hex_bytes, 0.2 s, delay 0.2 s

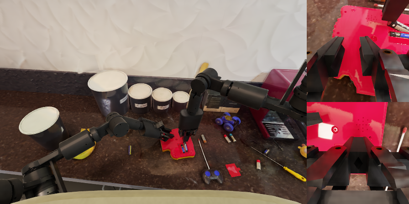R 163 649 421, 0 100 0, 99 -1 14, 0. L 87 663 460, 73 64 24, 32 0 -95, 22. Base. Camera 710, 0 68 73, 100 0 0

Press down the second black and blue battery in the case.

7FA7F68188008037EBFFF800800800800800800BAD800800800
